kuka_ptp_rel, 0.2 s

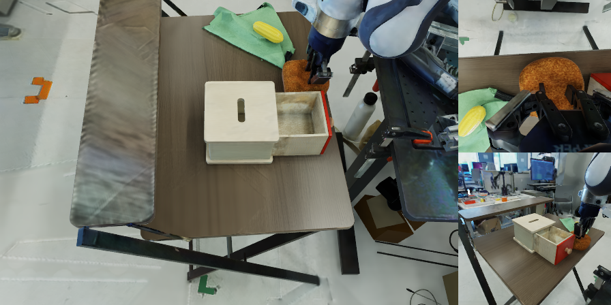R joints 7 31 -6 -135 18 169 -21, 506 -17 50, 5 0 -100, -9 100 0, 37. Camera 661 558 755, 3 -45 -89, -100 -8 0

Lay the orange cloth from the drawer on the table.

PTP_REL {A1 1.79, A2 -4.65, A3 -1.66, A4 -2.80, A5 -0.89, A6 -1.46, A7 1.08}
GRIP(41.6)
